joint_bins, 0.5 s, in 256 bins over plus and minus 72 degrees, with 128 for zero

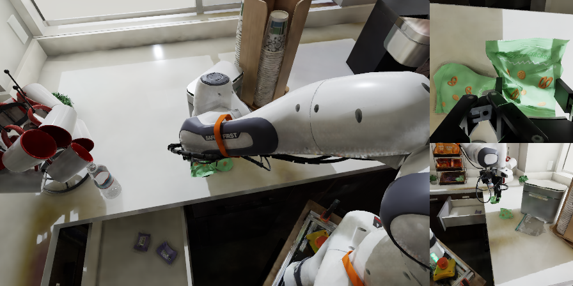R joints 0 -9 -12 -140 9 135 22, 477 -77 105, 9 13 -99, 64 75 16, 62. Camera 183 229 789, 36 -47 -81, -81 -59 -1

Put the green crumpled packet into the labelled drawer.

138 136 143 135 128 132 157 177
